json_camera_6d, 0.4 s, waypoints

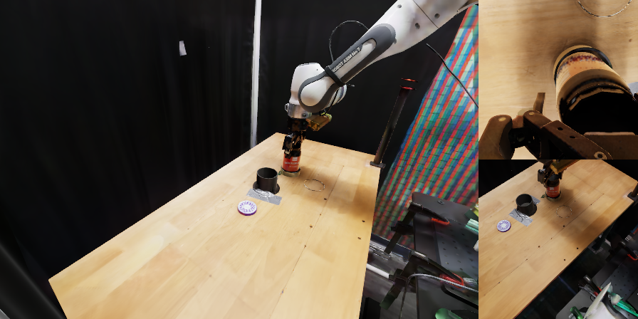R 227 -21 823, -2 87 49, -64 37 -68, 88. Camera 460, 1 -88 -48
{"arm": {"position": [0.227, -0.021, 0.823], "rotation": [0.769, 0.324, -0.551, -0.639, 0.368, -0.676], "gripper": 0.088}}

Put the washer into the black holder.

{"arm": {"position": [0.233, -0.076, 0.785], "rotation": [0.767, 0.311, -0.561, -0.642, 0.360, -0.678], "gripper": 0.088}}
